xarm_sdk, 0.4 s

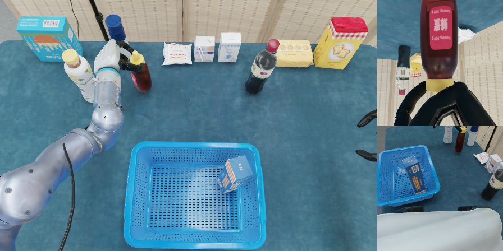R 410 -351 305, 19 76 -62, 97 -24 0, 53, tips -14 89 124, -27 132 142, -29 79 90, -40 82 72, -55 80 61. L 675 154 166, 48 -75 -46, 84 54 -1, 38, tips 15 91 119, 35 125 139, 32 78 86, 43 81 68, 57 78 58. Camera 214 4 832, 37 0 -93, 4 -100 2
right.set_servo_cartesian([410.1, -351.5, 305.5, 179.8, -51.6, 76.1])
right.set_gripper_position(436)
right.move_thumb(-13.8, 89.0, 123.7)
right.move_index(-26.6, 132.5, 142.2)
right.move_middle(-29.4, 79.0, 90.4)
right.move_ring(-40.2, 81.7, 72.0)
right.move_little(-54.7, 79.7, 60.6)
left.set_servo_cartesian([674.7, 153.8, 166.4, -179.3, 62.5, 123.3])
left.set_gripper_position(313)
left.move_thumb(14.6, 91.4, 119.3)
left.move_index(34.5, 124.8, 138.6)
left.move_middle(32.1, 78.1, 86.1)
left.move_ring(42.6, 80.7, 67.8)
left.move_little(57.4, 78.0, 57.7)

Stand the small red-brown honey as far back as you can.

right.set_servo_cartesian([409.8, -351.3, 305.2, 179.7, -51.6, 76.2])
right.set_gripper_position(472)
right.move_thumb(-13.8, 89.2, 123.5)
right.move_index(-26.6, 132.4, 142.2)
left.set_servo_cartesian([682.7, 159.2, 143.0, -180.3, 62.8, 119.9])
left.set_gripper_position(0)
left.move_thumb(14.6, 91.3, 119.3)
